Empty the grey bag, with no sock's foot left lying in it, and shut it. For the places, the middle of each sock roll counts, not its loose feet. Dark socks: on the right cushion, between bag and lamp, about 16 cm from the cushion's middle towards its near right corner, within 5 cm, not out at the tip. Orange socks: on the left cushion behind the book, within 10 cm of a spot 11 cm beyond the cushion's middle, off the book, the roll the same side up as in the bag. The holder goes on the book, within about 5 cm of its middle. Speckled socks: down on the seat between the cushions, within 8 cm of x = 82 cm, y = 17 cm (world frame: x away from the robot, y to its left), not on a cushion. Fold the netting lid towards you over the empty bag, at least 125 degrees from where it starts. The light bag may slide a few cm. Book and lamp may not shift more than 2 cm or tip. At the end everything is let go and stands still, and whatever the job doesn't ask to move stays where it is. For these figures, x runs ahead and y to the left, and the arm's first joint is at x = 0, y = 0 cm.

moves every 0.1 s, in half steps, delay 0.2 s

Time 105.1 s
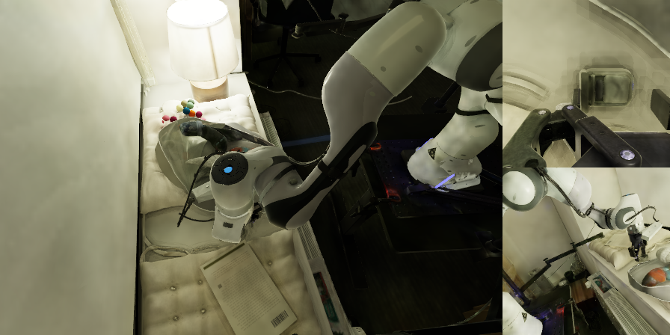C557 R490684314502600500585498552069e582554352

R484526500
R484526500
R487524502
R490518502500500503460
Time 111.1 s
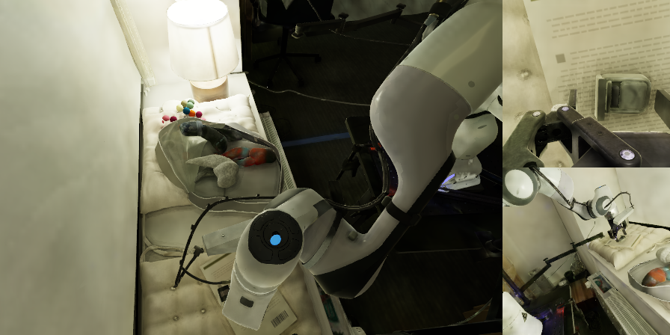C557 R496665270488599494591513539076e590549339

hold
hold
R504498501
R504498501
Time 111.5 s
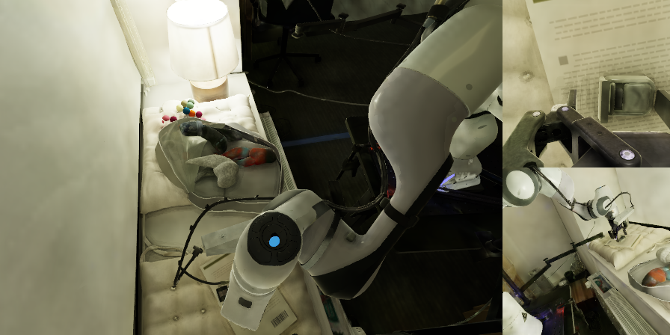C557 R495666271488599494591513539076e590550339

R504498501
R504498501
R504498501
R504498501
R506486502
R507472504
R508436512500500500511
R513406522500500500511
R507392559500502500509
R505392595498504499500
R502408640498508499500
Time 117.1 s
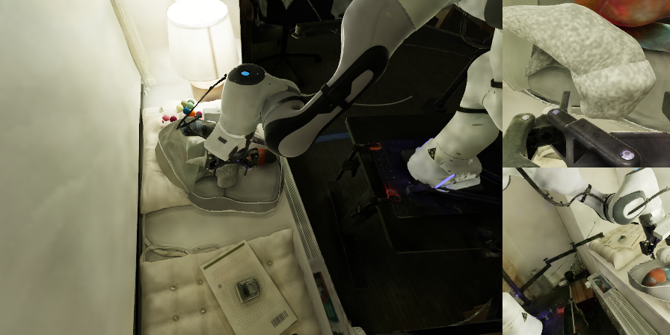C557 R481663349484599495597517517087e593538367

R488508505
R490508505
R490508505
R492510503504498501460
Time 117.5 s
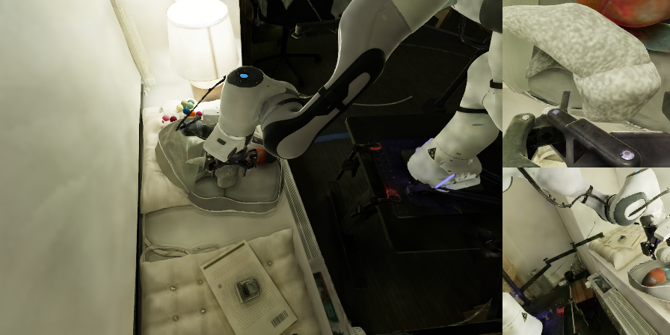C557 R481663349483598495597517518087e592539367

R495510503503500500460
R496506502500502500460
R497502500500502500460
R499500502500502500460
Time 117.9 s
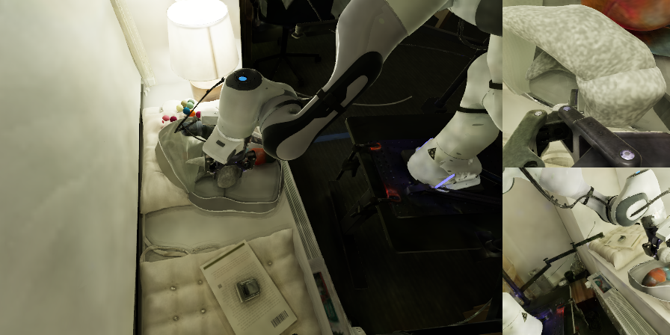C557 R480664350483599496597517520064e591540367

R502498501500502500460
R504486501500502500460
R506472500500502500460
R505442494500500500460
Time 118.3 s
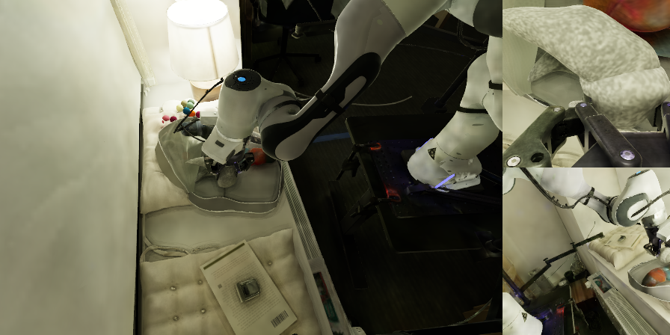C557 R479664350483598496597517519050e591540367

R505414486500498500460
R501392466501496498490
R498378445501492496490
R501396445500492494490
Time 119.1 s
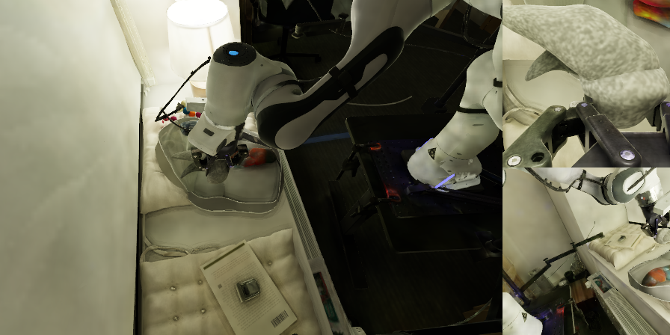C557 R474644341481598495595520523049e595536365

R518490497
R517490496
R515490498
R514490496
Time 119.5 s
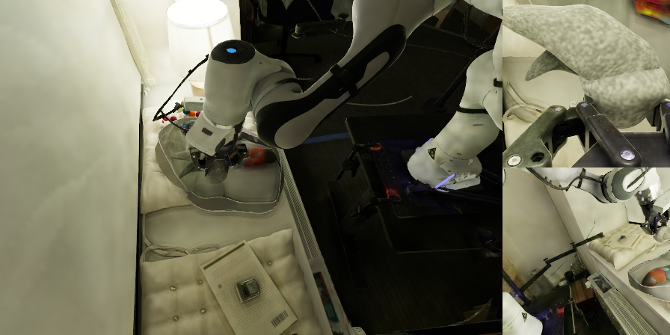C557 R475644341482598495595519523050e596536365

R511490496
R508490497
R506494500
R504498501
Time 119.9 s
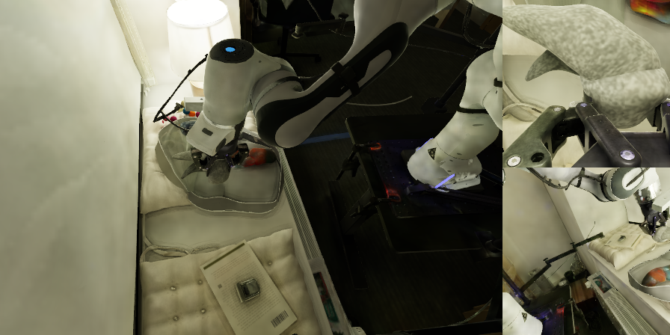C557 R476643341483599496596517524050e596536365

R503502503
R504504501
R503504500
R503504497
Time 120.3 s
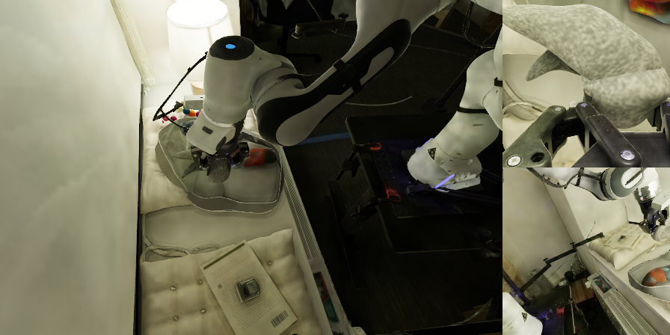C557 R476643341483599496596517524050e596535365

hold
hold
hold
hold
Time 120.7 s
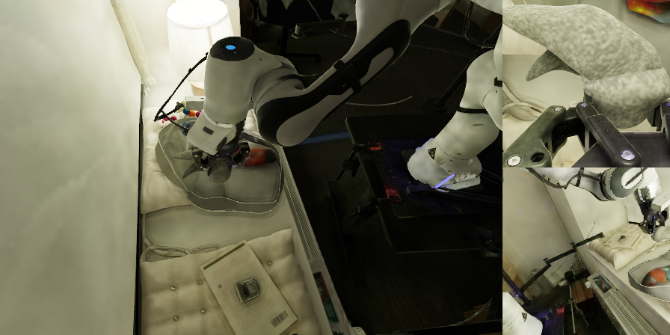C557 R476643341484599495596517524050e596535365

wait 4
R492502491
R485502481502496501490
R467508452502492501490
R447514427502486501490
R422526394502480501490
R404540376503476500490
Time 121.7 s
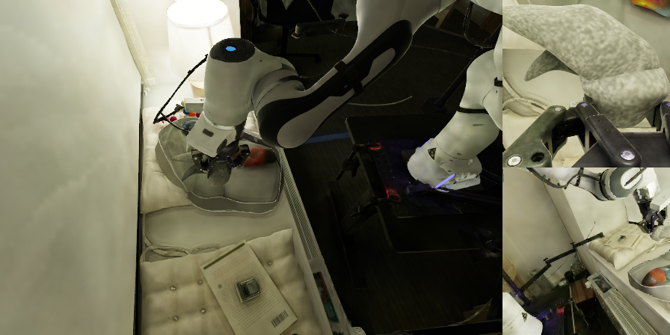C557 R475642336483598494595518525049e595537364

R402566384504478498490
R406588401504480498490
R419614434507486498490
R434630460507490498490
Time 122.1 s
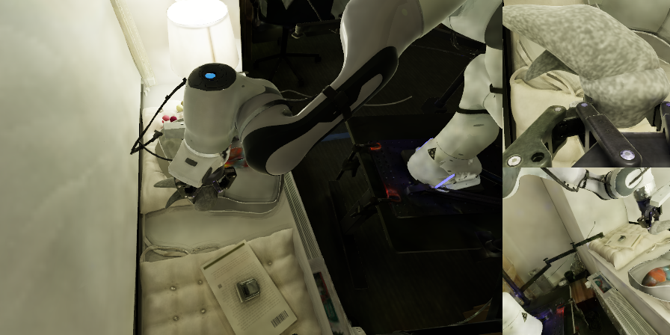C557 R466647317483598491592519534049e587547359

R449636479507494498490
R457636489507496501490
R463622494506496502490
R464610495506498505490
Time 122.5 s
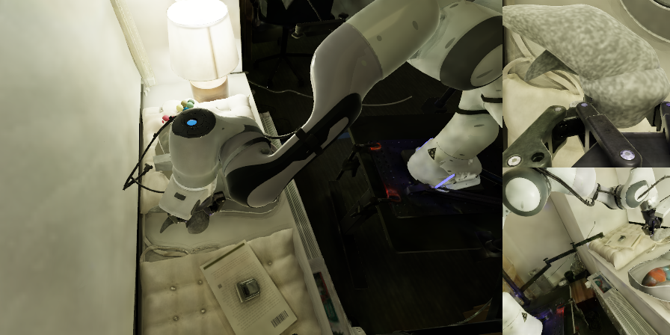C557 R462665312486599490591516537049e578560355

R469586499506498505490
R472568499508498507490
R475550502508498507490
R476540503509498505490
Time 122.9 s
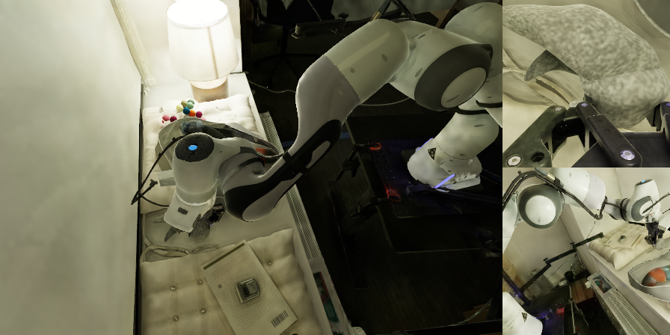C557 R460678311486599490591516537049e575569355

R479530503507498504490
R479524503507498504490
R480520504507498504490
R483520504507498504490
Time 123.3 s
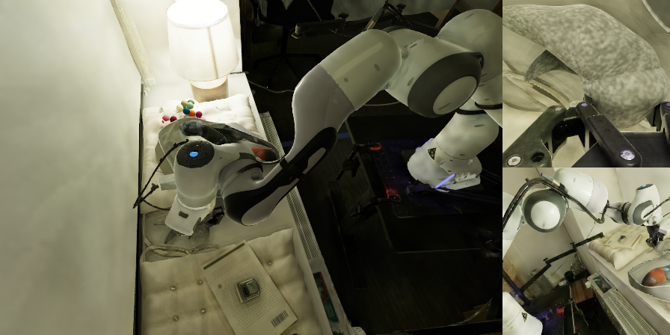C557 R460680311486598489591517537049e574572354

R486518504507496504528
R486518504507496504528
R487516502507498504528
R490512502506500502521
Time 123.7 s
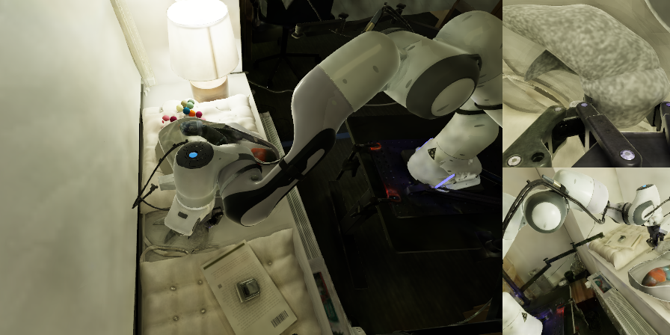C557 R459681311485598491591517538057e573573354

R493506502504500501511
hold
hold
R503498503
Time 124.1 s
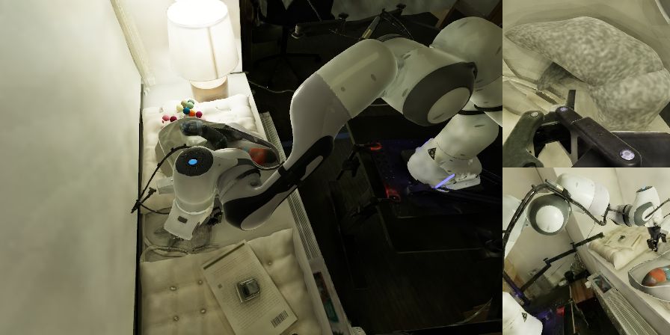C557 R457683311484598493590518540078e573575353

R506498502
R507500501
R507500501
R507500501
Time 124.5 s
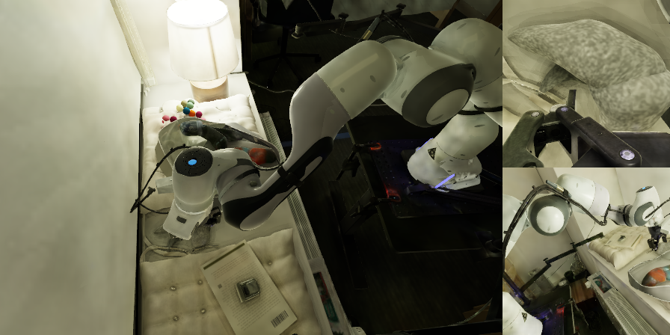C557 R457683311483598493590518539077e573575352

R507498501
R506498500
R504498501
R503498500
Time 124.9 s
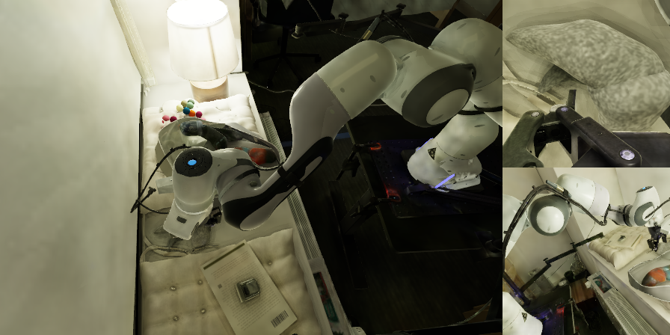C557 R457683311484598493591517539077e573575352

R503498500
R504484501
R507470501
R515434508497502500500
R525404514497506500500
R552380535497520503500
R576366553496532505500
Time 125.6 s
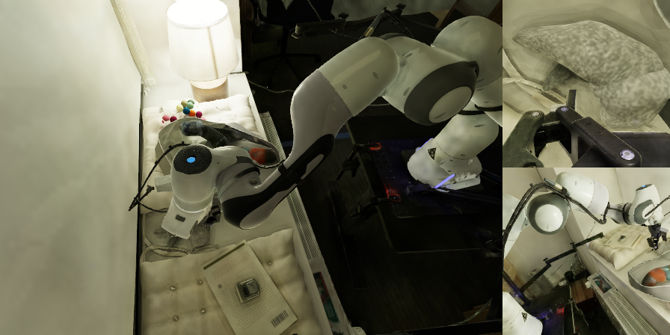C557 R456677312483598493591518538077e575570353

R603364577493548508500
R618366593492558512500
R630390601492568515500
R635412601491576516500
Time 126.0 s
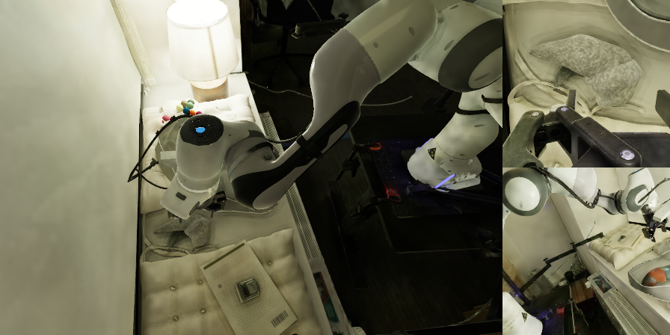C557 R463658319478597496596522519077e583553356

R632444592490580518500
R621466583490580520500
R611482574490580523500
R603490567490580523500
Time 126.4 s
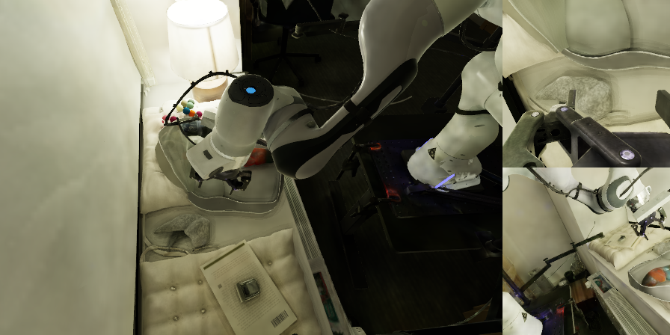C557 R478647334471596504593529479077e598535358

R599492563487580523500
R593490561487580523500
R589488560487580523500
R586488557487580523500
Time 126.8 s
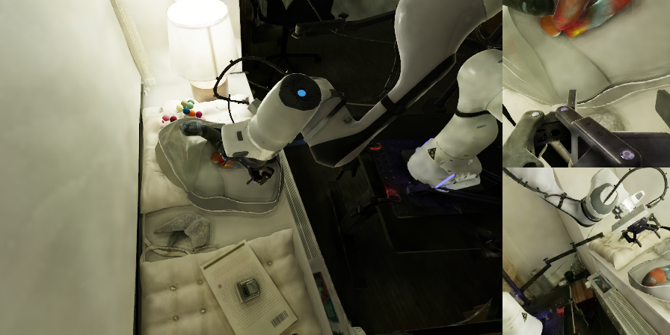C557 R491648346465592516573538442077e609527358

R584488556485578524500
R584490558486578522500
R581490556488574519500
R576488553490570518500
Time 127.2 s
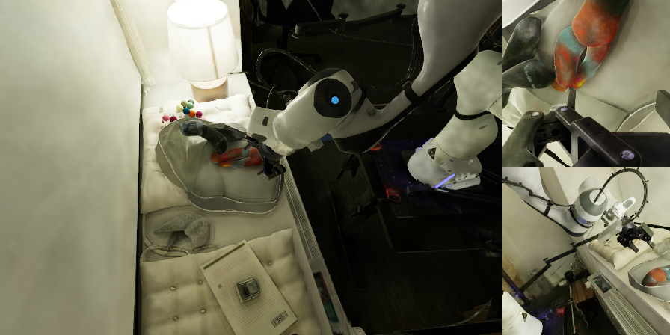C557 R502647356463589527538541417077e617523359

R560488537492552515500
R545488524494538510500
R529490512496520505500
R516490503497510503500
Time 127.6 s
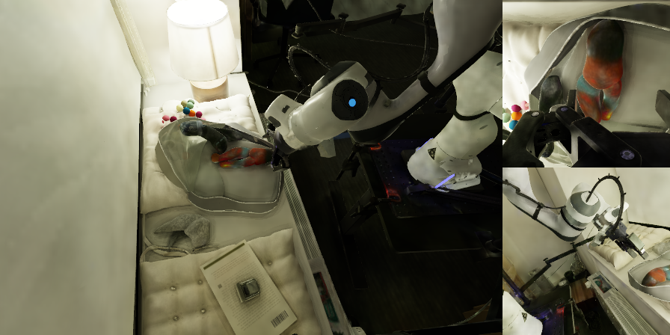C557 R511647363466588535507539408077e622520362

R508492499
R505492497
R505492497
R505492497
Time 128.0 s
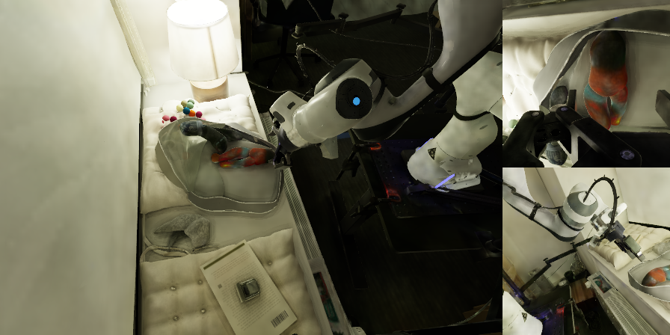C557 R512647364467588535502538407077e624520363

R505494497
R504496498
hold
hold
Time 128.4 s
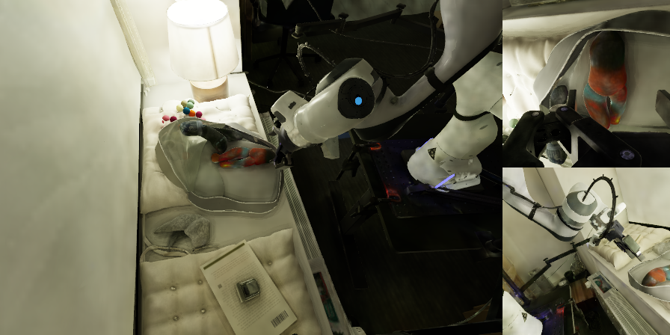C557 R513646364467588535502538408077e624519363

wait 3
R495510503
R491520508
R480548517
R468576525
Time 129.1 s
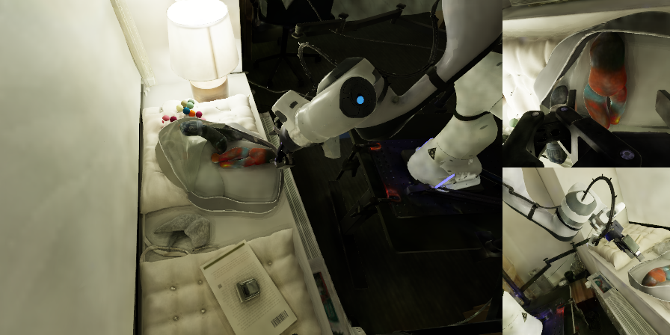C557 R513646364467587535502538408077e624519363

R458596527
R449604530
R446596527
R446584525
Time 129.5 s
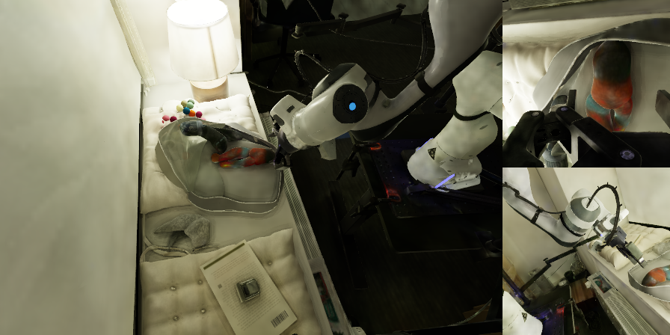C557 R512655368468588536502539408077e618522361

R450568517
R454556513
R462542507
R469530502
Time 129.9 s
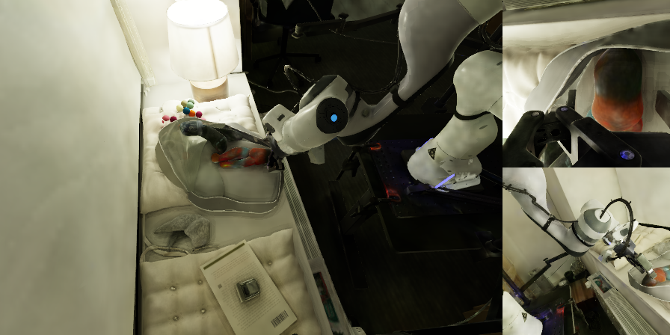C557 R509664372468587537502539408077e610526357

R474522499
R477516499
R480516498
R484514500
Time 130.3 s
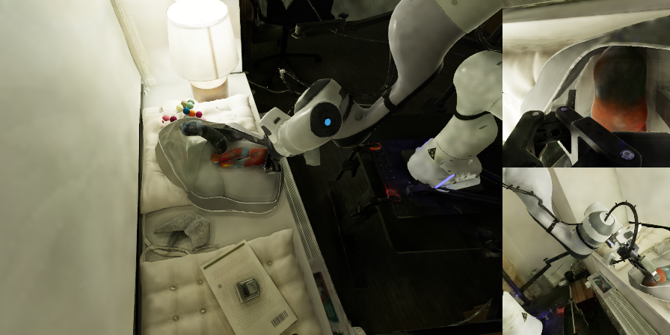C557 R507666372468587536502539408077e607529356

R489514501499500502460
R493510499500500500460
R497504497500500500460
R498500496500500500460
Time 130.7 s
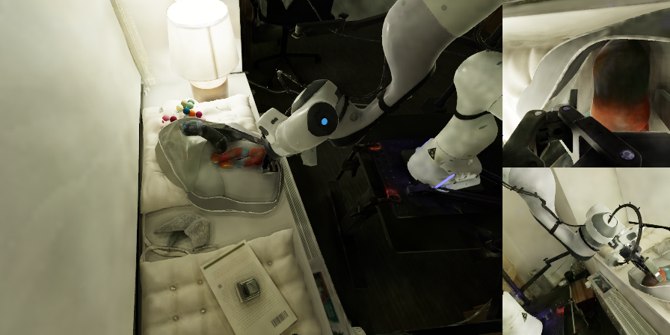C557 R505668373467587535502538408064e605530356

R501498496500500500460
R503498497498500499460
R504486495498500499460
R505474497498500499460
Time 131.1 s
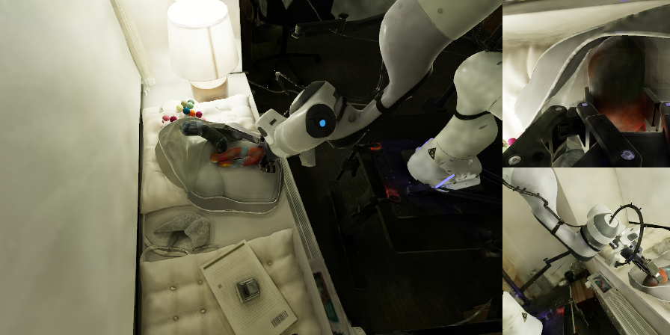C557 R504668372466587536502538408048e604530356

R504458490501486498460
R502444483501474498490
R498416466501460498490
R494396452500454497490
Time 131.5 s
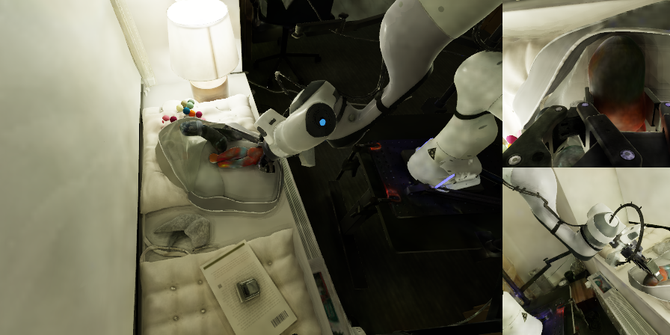C557 R503666371465587534506538408048e605529357

R490390438500456497490
R490392427500460497490
R496416438500470497490
R503440454501478496490
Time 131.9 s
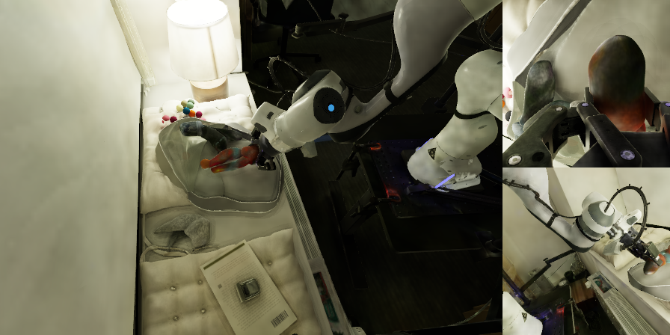C557 R497653362457587526525539411048e611526359

R512466481502488494490
R515480498502494494490
R517488507502498494490
R517488507502498494490
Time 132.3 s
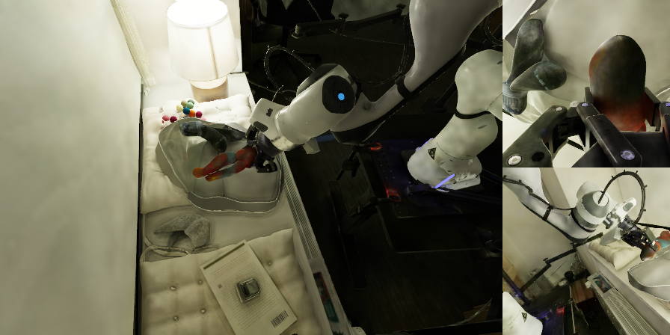C557 R496647355454586521532538413048e614524360

R519488506502498494490
R517488505502498494490
R517490505
R516492503
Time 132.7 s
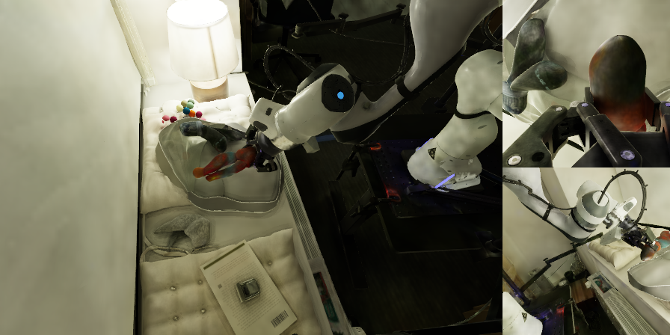C557 R496646356455587522533538414048e615523361

R511496502
R507498501
hold
hold
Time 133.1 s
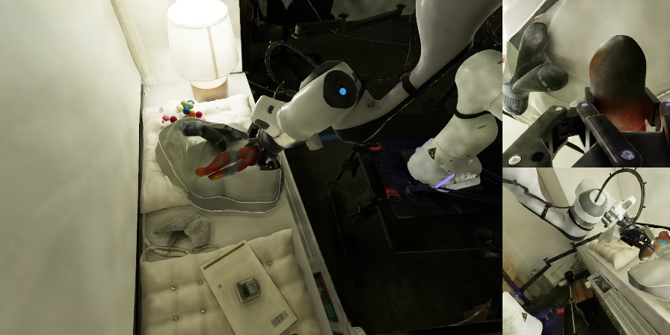C557 R498645357457587522534538414048e616523361

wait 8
R494502489500498500490
R489500479500494500490
R474498451500482500490
R461498429500470500490
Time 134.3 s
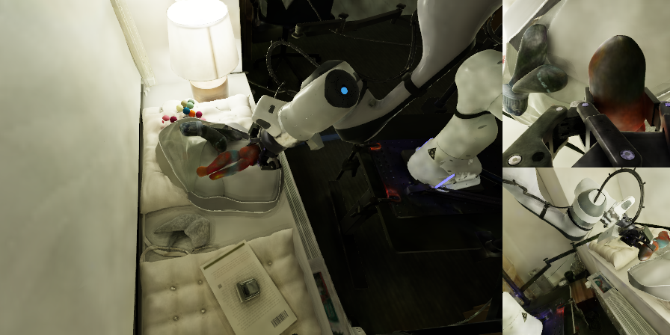C557 R498645356457588521535538414048e617522361

R441496395500456500490
R425498370499446502490
R413500354499438502490
R405504347499434504490
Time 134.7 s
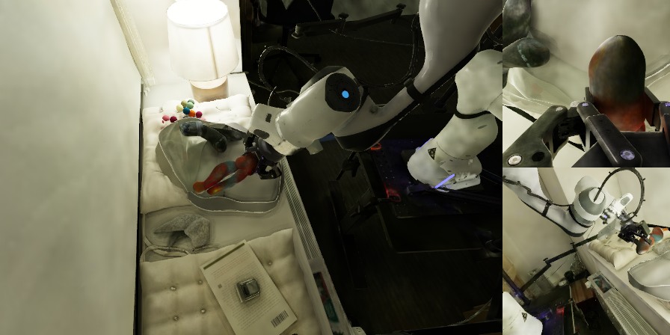C557 R494643342455588514550538422048e614524359

R399506345499432504490
R397510345499432504490
R395516344497436503490
R392522344496440505490
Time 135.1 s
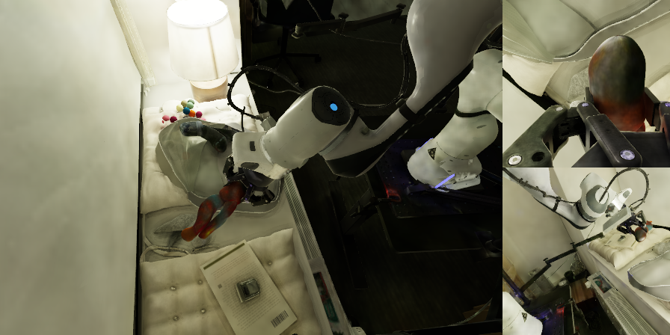C557 R484642318454589498573537443048e606529356

R392534344497444503490
R392542347497448503490
R391550345499452502490
R389552344496454502490
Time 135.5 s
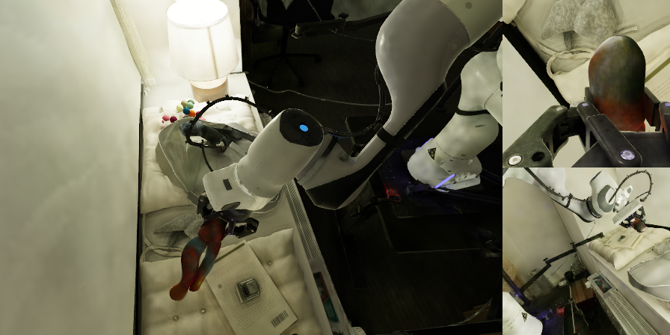C557 R473644294456588484587538468048e594540354

R391554348496456502490
R390556353496458502490
R402566379496466502490
R413576399497476503490
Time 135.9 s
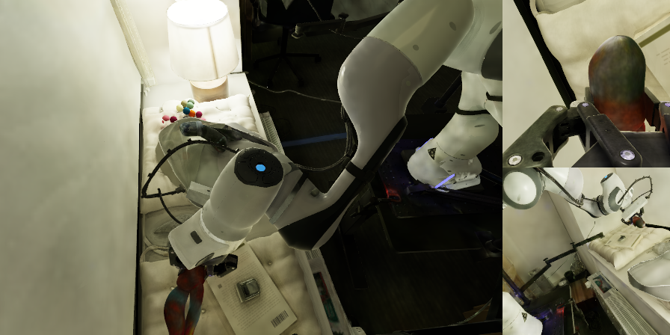C557 R463649271462589473592537491048e582557349

R430588428496486505490
R444594448496492505490
R457582470
R465564485
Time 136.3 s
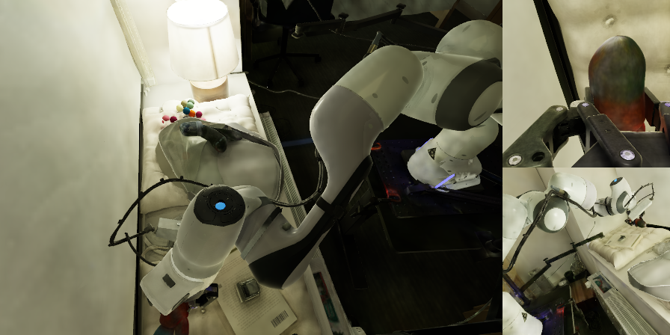C557 R456660258466588469593537501048e576576342

R470546495
R477532499
R482520500
R486514501
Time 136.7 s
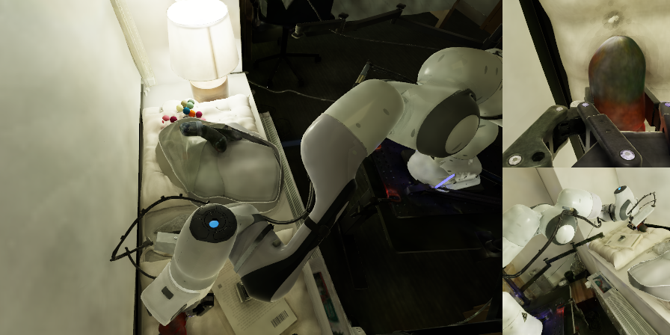C557 R453668257465588467593537501048e574587339

R489510501
R490508502
R492508501502502501517
R492508501502502501517
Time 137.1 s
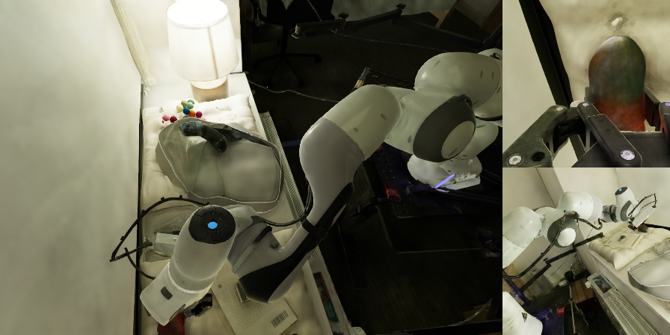C557 R452668256465588467593537501048e574589338

R492508501502502501517
R493508502500502503511
R495506503
R496504505
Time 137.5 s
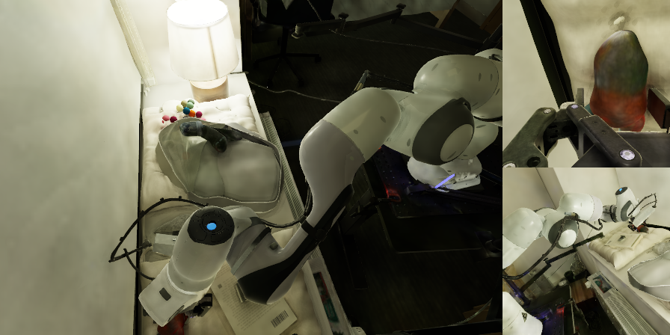C557 R452669256465588467593538501065e575591338

R497500503
hold
hold
hold
